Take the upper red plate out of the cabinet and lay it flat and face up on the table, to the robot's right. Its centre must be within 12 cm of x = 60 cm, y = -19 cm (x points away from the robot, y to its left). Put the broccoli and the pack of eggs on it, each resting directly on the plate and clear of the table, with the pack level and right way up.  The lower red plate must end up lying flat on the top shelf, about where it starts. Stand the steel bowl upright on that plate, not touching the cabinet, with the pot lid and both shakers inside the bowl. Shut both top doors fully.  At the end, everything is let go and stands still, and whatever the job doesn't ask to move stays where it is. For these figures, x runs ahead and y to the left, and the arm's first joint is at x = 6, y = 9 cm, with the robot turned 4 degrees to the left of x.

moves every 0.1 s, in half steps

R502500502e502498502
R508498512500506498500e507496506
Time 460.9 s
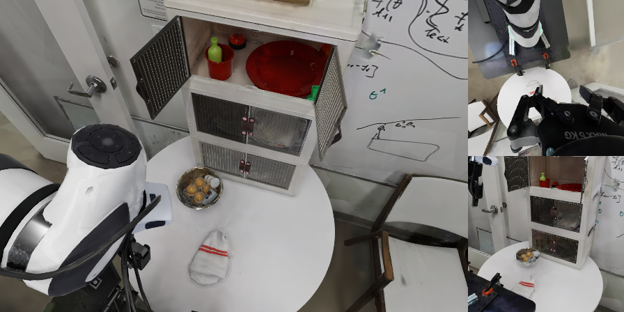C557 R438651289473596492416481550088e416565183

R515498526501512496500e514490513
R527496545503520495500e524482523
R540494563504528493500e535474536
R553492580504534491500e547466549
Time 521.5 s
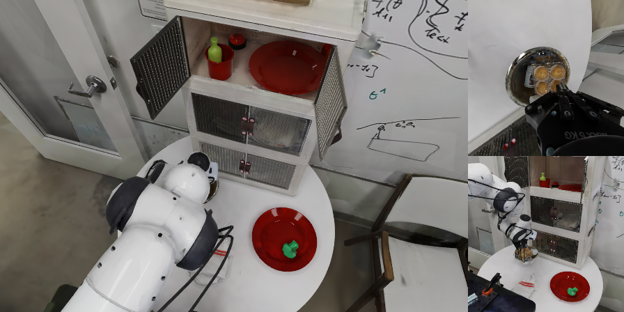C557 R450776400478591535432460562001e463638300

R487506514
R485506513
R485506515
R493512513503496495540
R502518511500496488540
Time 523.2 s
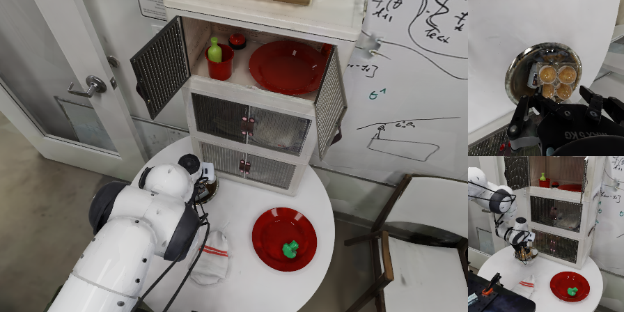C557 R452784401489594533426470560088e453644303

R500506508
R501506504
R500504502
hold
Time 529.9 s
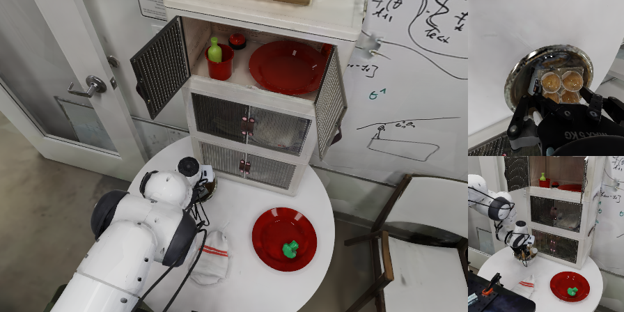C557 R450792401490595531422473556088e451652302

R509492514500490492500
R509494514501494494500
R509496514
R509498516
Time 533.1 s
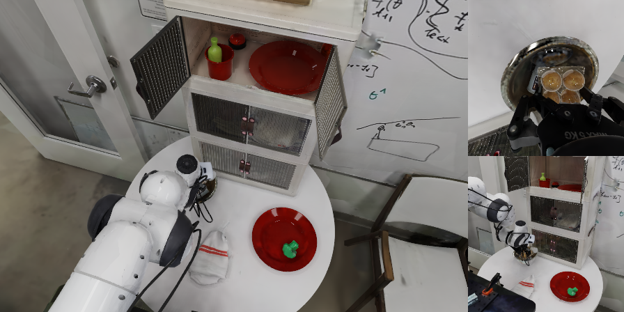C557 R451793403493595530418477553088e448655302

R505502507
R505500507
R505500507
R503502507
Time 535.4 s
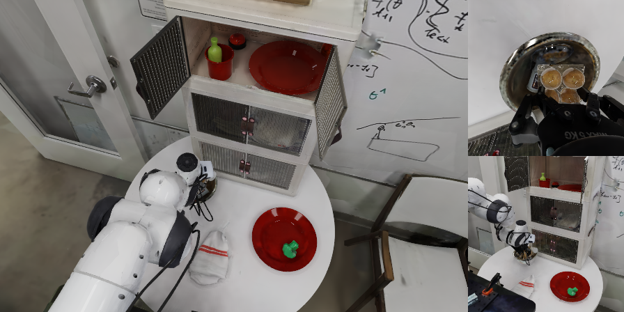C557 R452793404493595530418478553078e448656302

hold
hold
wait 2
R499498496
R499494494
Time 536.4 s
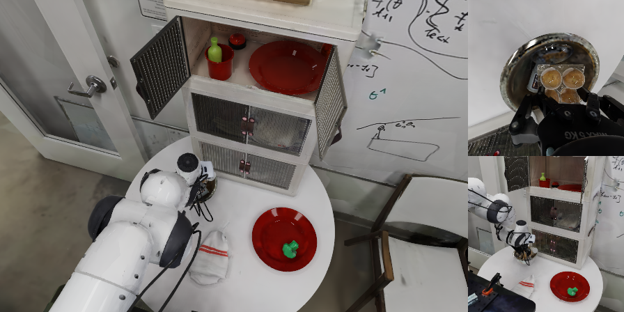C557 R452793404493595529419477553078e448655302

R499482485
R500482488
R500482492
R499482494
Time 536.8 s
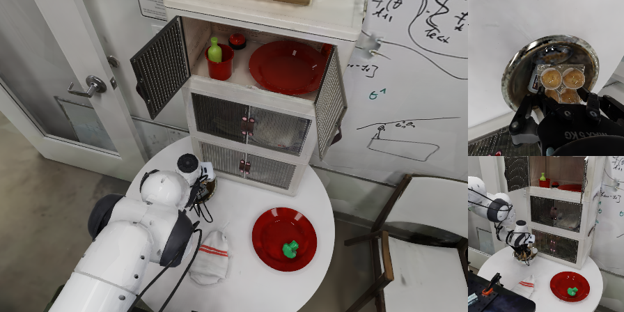C557 R452793403492595529419477554078e449654302

R501482496
R501482496
R501484496
R501488496
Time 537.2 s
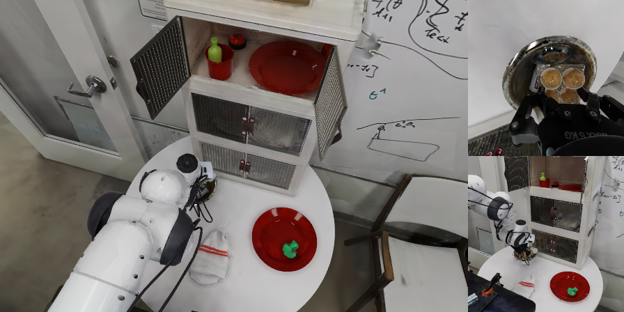C557 R452792403492595530419477553078e449652303

R501494496
hold
hold
R502504500
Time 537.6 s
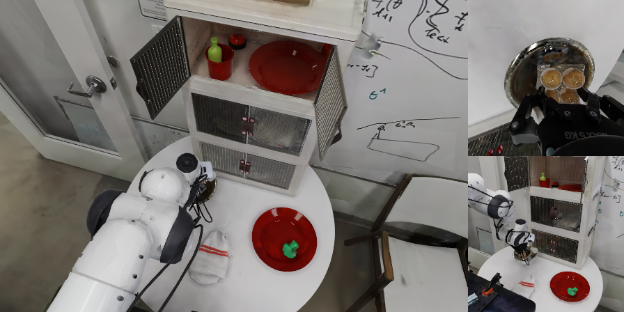C557 R451791402492595529418477553078e449651303

R504504501
R504504503
R502502502
R501502504
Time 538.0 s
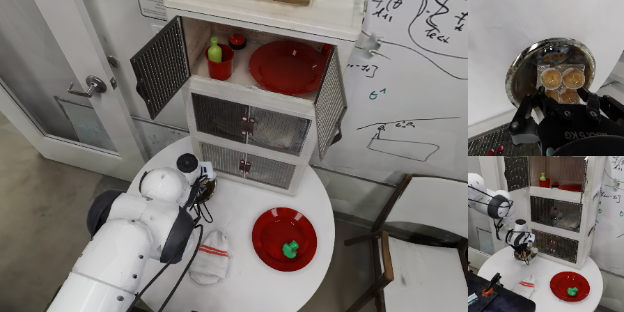C557 R452791402492595529418477553078e450651303

R499502504
R499502504
R499502504
R499500504504500503490
R498496502505500507490
R498494502508500510490
R496492499509500514490
R495492497509500516490
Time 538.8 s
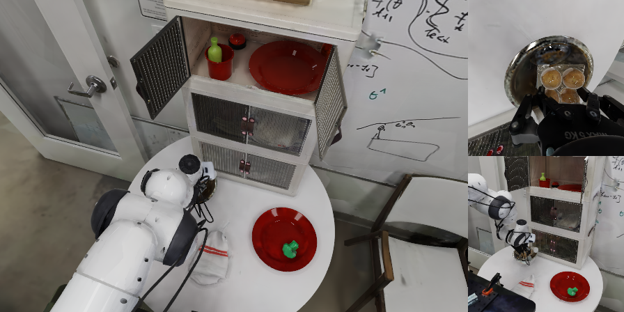C557 R452790403489594532419473552078e452650302

R495492497509500516490
R492492498509500516490
R488492500511500515490
R487492501511500515490
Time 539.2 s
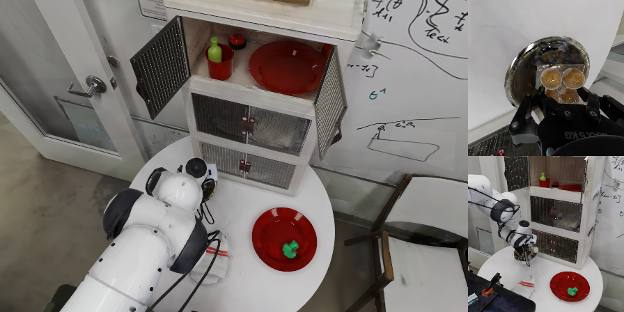C557 R452788402483592535421466551078e458651300

R485492501511500515490
R487490503511500517490
R487488503511500517490
R489488506511500515490
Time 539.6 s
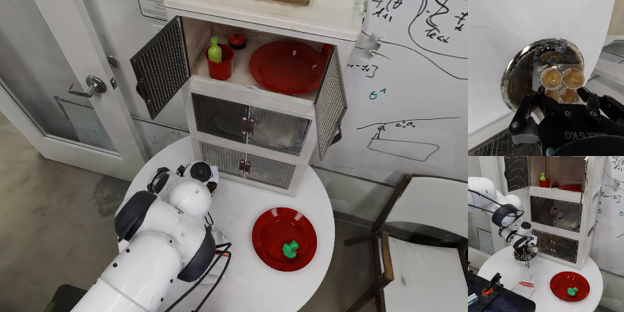C557 R450787403477589539424459550078e462652298

R489488506511500515490
R486488507511502515490
R486486509511502515490
R486486509511502515490
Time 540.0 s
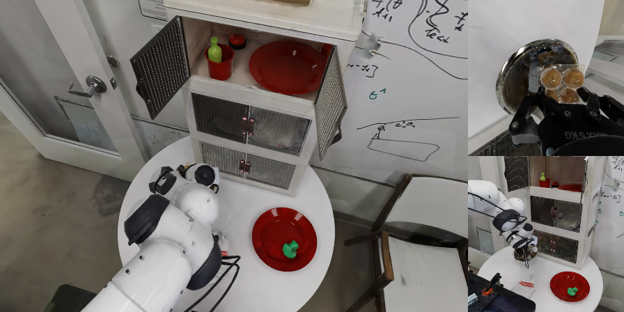C557 R448786403472586542426452548078e466654295

R486484509511500515490
R486484509512500513490
R486484509512502513490
R488484510510502510490
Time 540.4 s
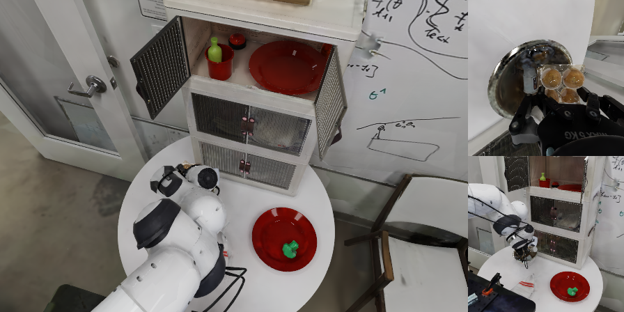C557 R447784404467583545429447546078e469656293

R487484512508502510490e509504494
R487484512507502508490e505502497
R487484514507502508490
R490486510505502505490
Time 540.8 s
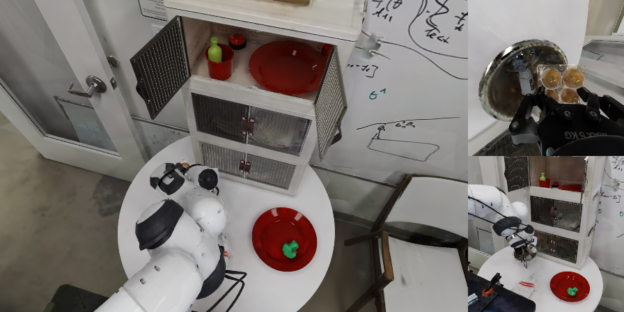C557 R445783406465581547430443544078e470656293

R495490505503502505490
R500494502
R502496502
R502496502
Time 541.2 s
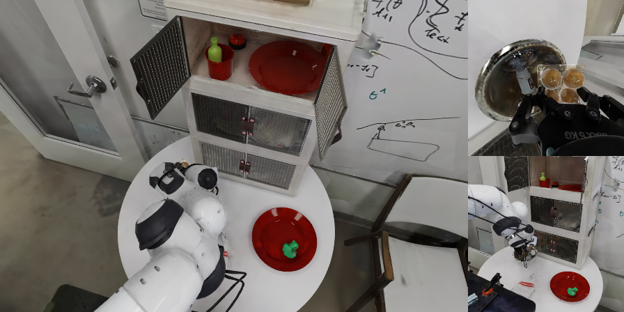C557 R444782406464580548431443544078e470656293

R502496502
R502496500
hold
hold
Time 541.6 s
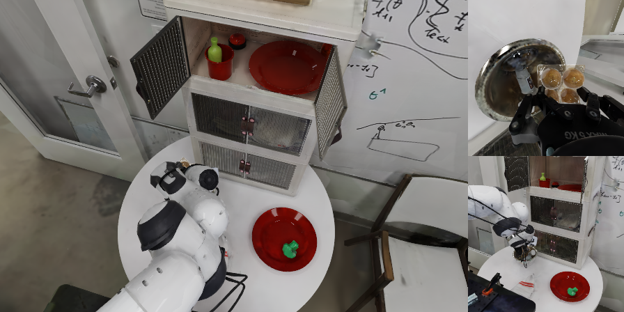C557 R444782406463579549432442544078e470656292

hold
hold
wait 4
R498486500
R495470497
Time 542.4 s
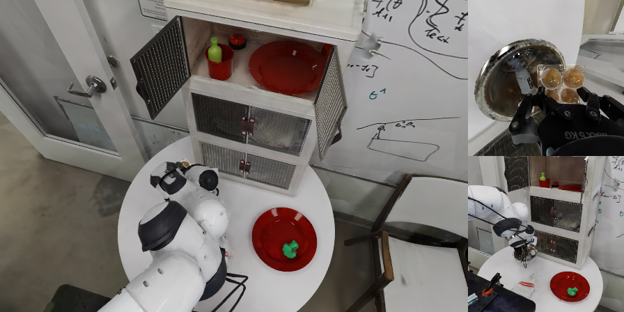C557 R444781406464579549432441544078e471656292

R496452491498502498490
R497436483495502497490
R507420469485506493490
R515412456476510489490
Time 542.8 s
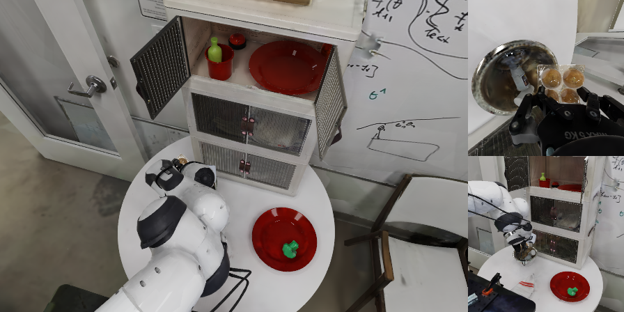C557 R442774406465579550433442545078e472649293

R537414440470512486490
R551418433469512483490
R577434424471512484490
R595450416471514484490
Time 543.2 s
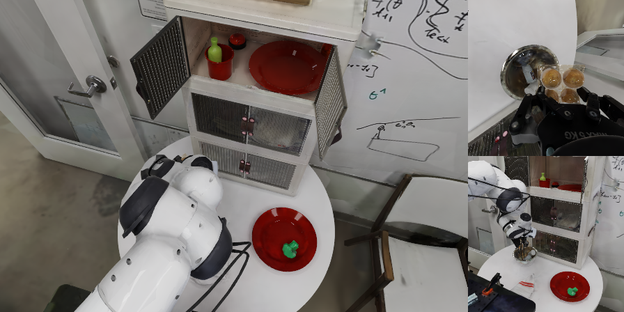C557 R447766401472585544432450553078e471633296

R609464408470514486490
R614472405470512486490
R613474407472512488490
R613472411474512488490
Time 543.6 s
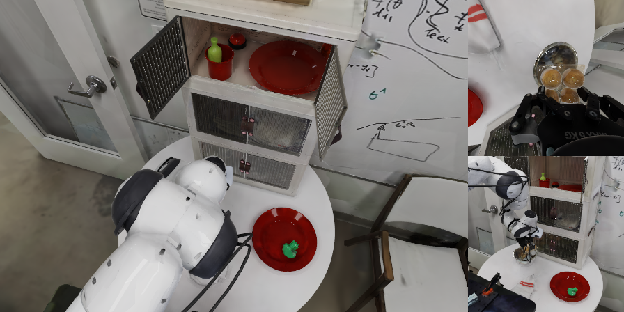C557 R467764388482592535432462563078e472621294

R614476415475512491490
R617482418475512491490
R625490422477512493490
R630496423477512493490
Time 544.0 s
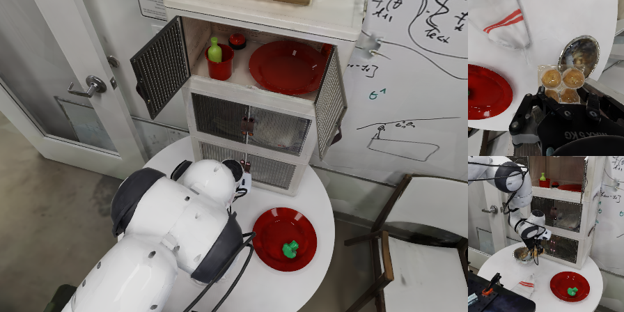C557 R486764377489596527434473570078e474616291

R634502428479512494490
R637506433479510494490
R639508441481510494490
R642510446481508492490e531518480
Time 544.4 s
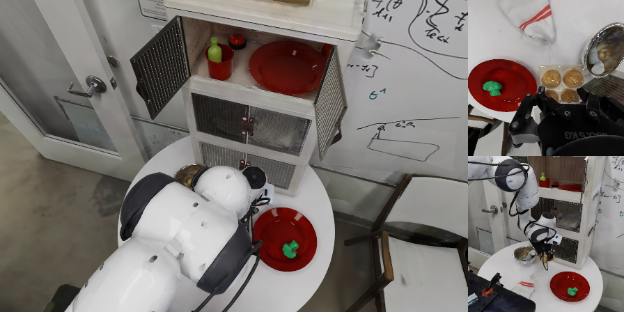C557 R506766365494598519437481576078e478616288

R643516450481506492490
R643524450481508492490
R634542456485508493490
R621556466487508493490
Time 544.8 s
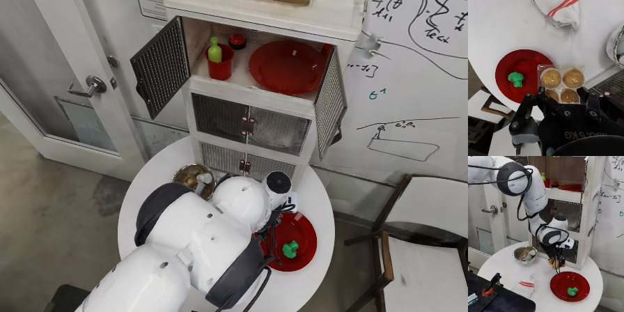C557 R526769355498599512440489579078e483620285

R600576480491504496490
R586592489493502496490
R577604496495500497490
R572612499
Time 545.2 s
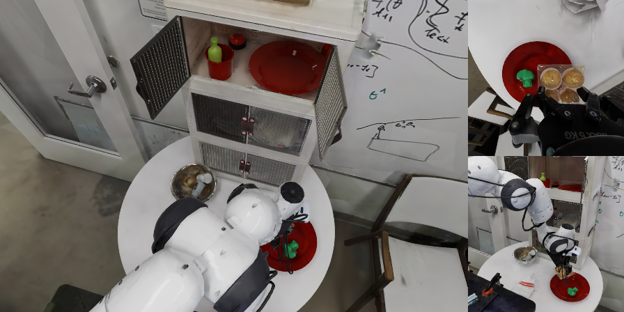C557 R536779351499600510442492581078e486630283

R558598504
R547580508
R536560512
R528544512
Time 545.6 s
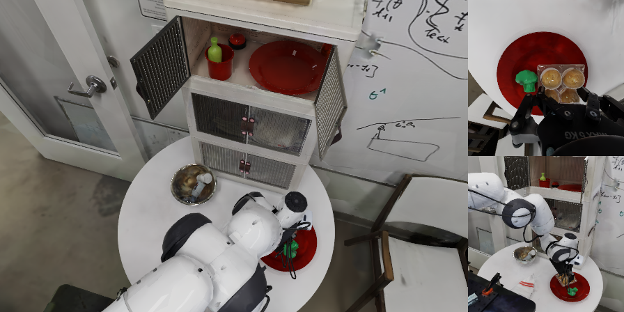C557 R541792350499600509442492581078e487647282

R522536511
R519534508
R515524507
R512514509
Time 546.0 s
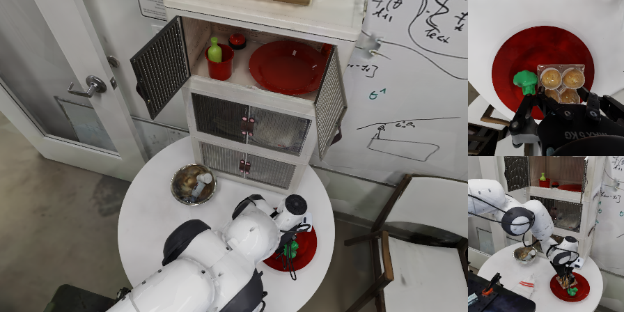C557 R542797350499600510442492581078e486652281

R512506509
R511500508
R511498508
R509498508
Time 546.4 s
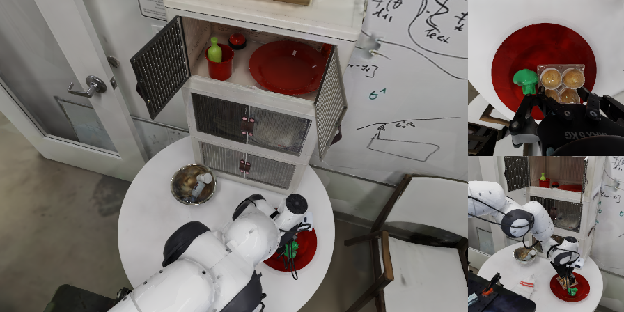C557 R543797350500600509441493580078e485655280

R505500507
R501502504
hold
hold
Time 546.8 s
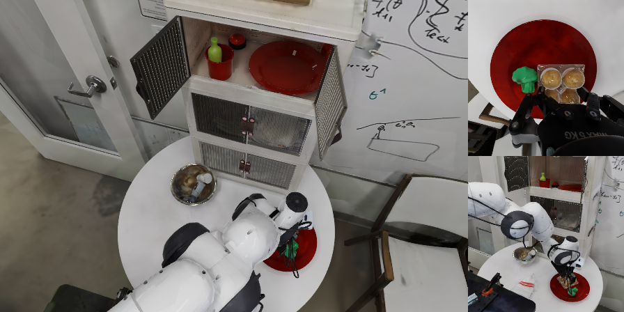C557 R544798351500600508440493580078e485656280

hold
hold
hold
hold
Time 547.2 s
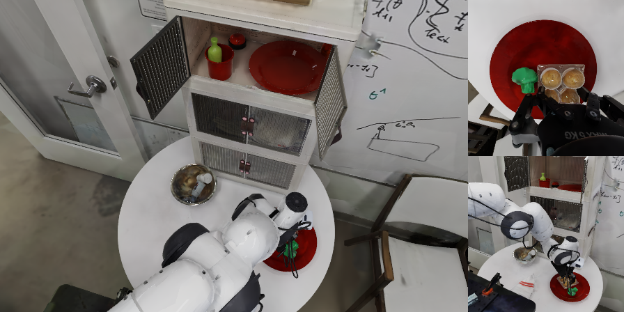C557 R544798351500600508441493580078e485656280

hold
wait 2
R502498498500500500514
R502498498500500500510
R502498498500500500510
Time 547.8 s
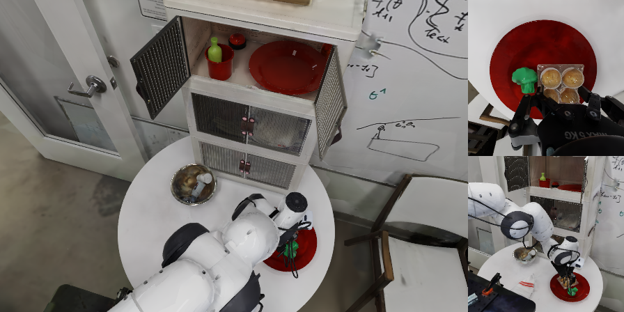C557 R544798351500600508441493580085e485656280

R500498498500500500505
hold
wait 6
R498480498
R496462497
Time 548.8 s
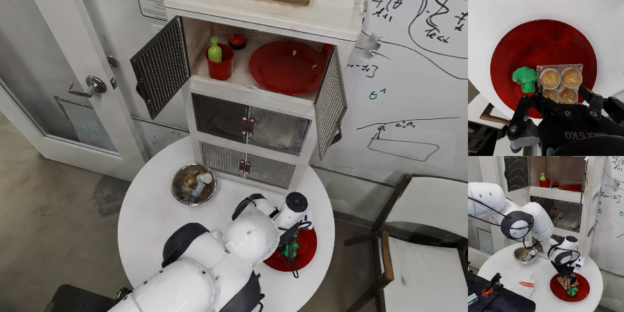C557 R544797351500600508441494580088e485655281

R495446495
R489434492
R467418491
R445404491
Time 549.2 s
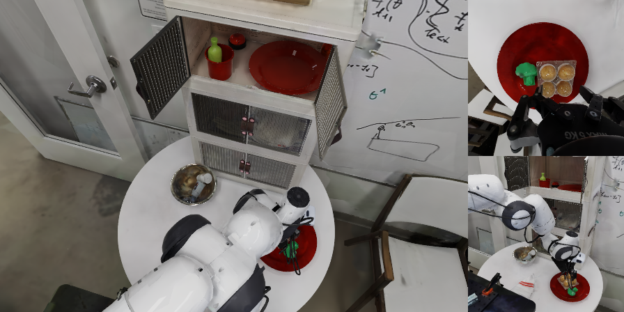C557 R544789352501600509441493580088e486645282

R418398493500500502460
R396394499500500502460
R367416511506502501460
R348440521511502498460
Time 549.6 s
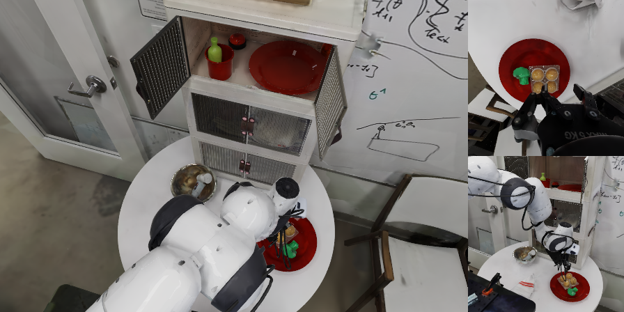C557 R533776355502599511441492580060e484629285

R330466532515504495467
R323484537519506496477
R324494543520506494487
R329496548522508494500
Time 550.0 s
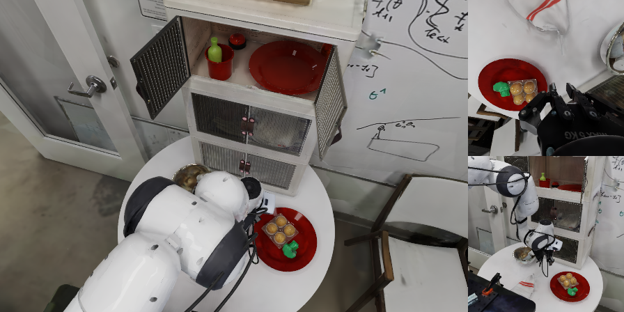C557 R511775362505598519442487580032e477622291

R334494551522508492500
R339492554522508492500
R343494555522508490500
R347498556522508490500
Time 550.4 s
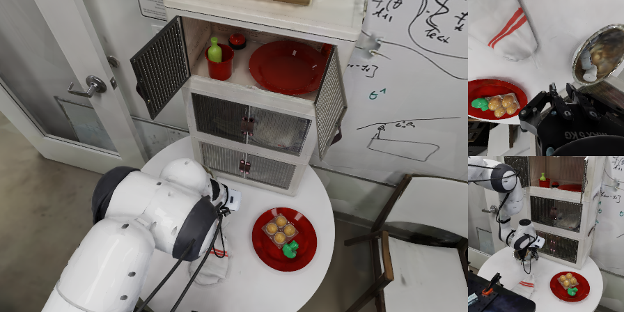C557 R482774372509594532444478580032e461622300

R398502538514506491500
R447508520509504494500
R492508507505502495500
R516508499
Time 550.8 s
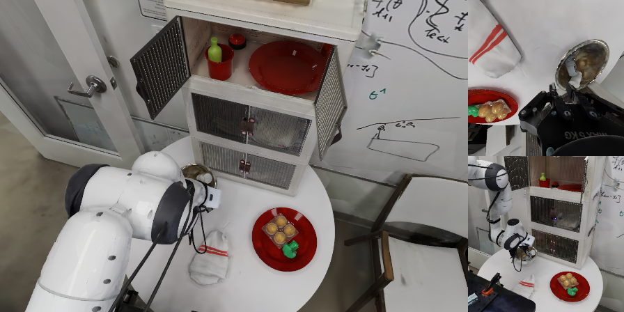C557 R470774375511593536444476579032e451623304

R519508498
R510508500
R502508502
R497506504
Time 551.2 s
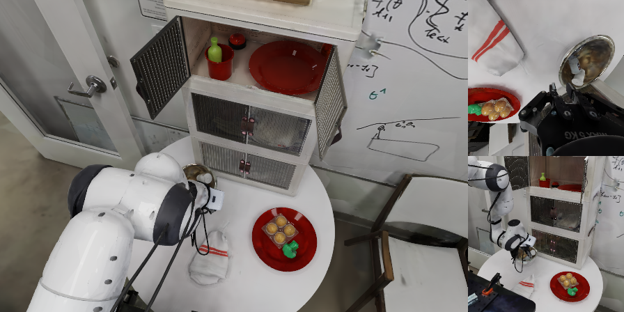C557 R473774375512592536445476580032e452624303

R495504505
R494502507
R496502507
R498500508
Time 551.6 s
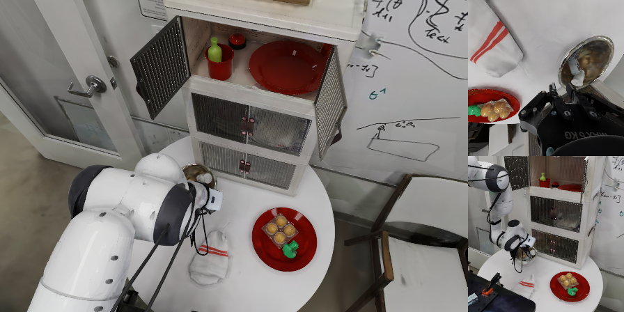C557 R472775375512592537445476580032e452624304

R501500504
hold
hold
hold
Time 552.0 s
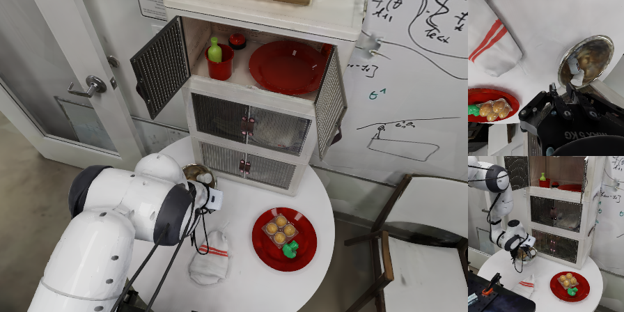C557 R472775375513592537444476579032e452625303

hold
R495522505503500505500
R491542512509500508500
R488560516512500511500
R490570520516500510500
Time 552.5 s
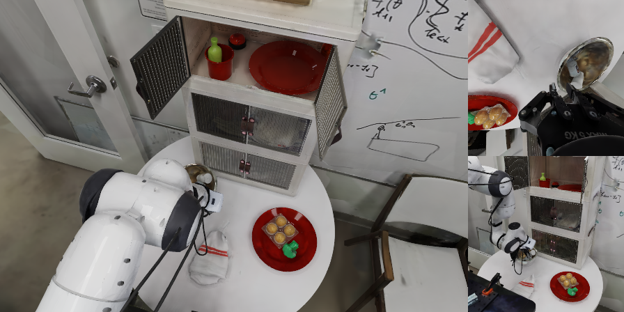C557 R470779376509592539446472579032e455630303

R492566519513500507500
R492558519511500504500
R490546520508498502500
R488538520
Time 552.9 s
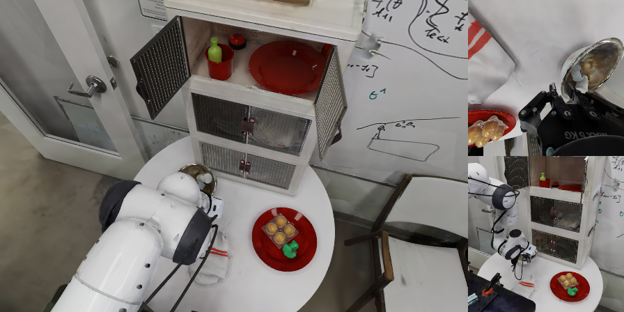C557 R470788377507590543448467579032e459640301

R488534520
R488532516
R488534516
R487534514
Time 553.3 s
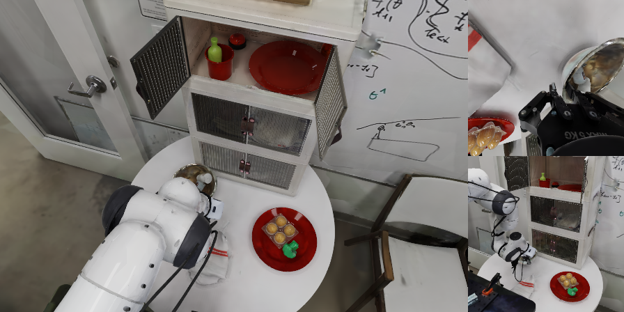C557 R469792379507590544448466578032e459645301

R487526512
R488518510
R488510508
R488506508
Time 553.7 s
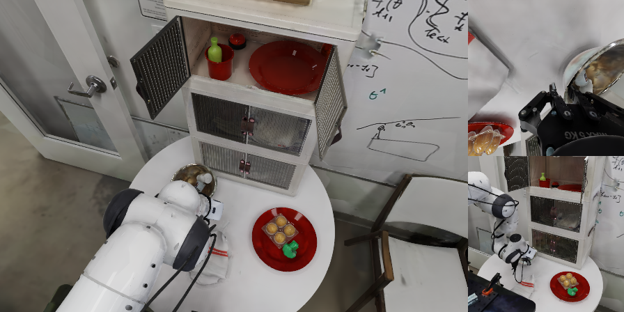C557 R469794379507589544448465578032e458648301

R489504506498496500468
R489502506498496500468
R489504502498496500471
R494504499498498500481
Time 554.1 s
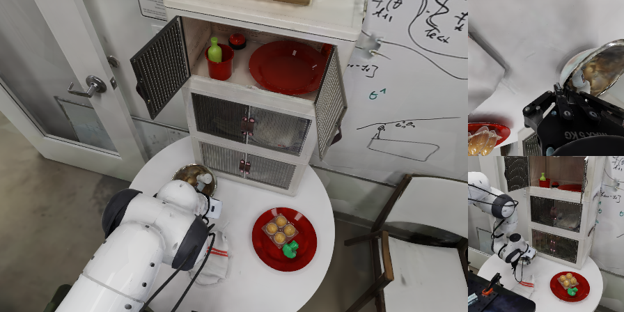C557 R468794381507589545447465577012e457648301

R499506494498500500489
R502506492498500500489
R502506492498502500489
R502506492
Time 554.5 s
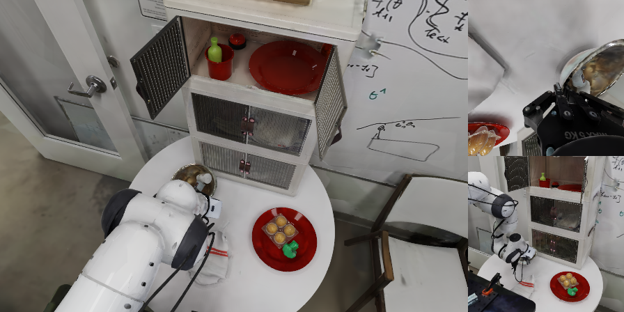C557 R468794381507589545446465577012e457649301

R502506492
R502506492
R502506492
R502506492
R502506492
R502506492
R502506492
R502506492
R502506492
R502506492
R502506492
R502506492
R502506492
R502506492
R502506492
R502506492
R498494481
R496484471
R494472462
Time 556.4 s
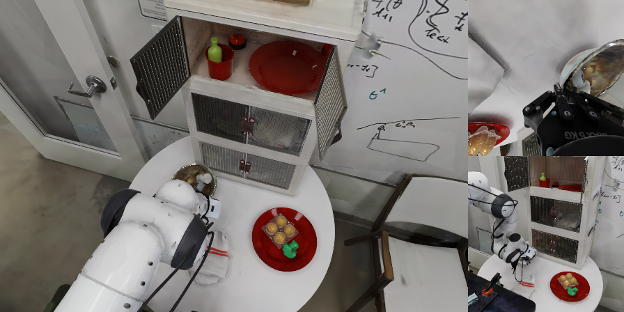C557 R467794381507589545446465577012e457648301

R492462451
R494440450
R497420454500500502490
R504394462501500504490
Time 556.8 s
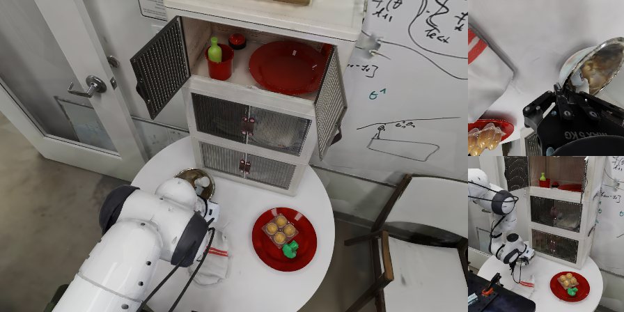C557 R466791376507589544446466577011e458644301

R509374469503502505490
R508360471505502507490
R504352472507502508490
R500352471507502508491
